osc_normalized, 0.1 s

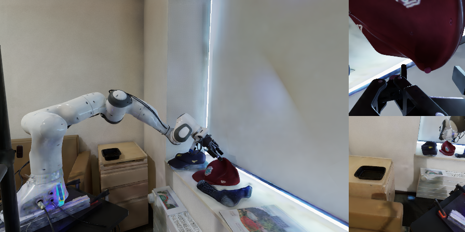R 650 -601 170, 24 -68 -69, 97 15 19, 68. Camera -366 -812 543, 88 46 -13, 47 -88 1

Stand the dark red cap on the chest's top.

[0.005, -0.011, -0.011, 0.000, 0.000, 0.000, -0.51]
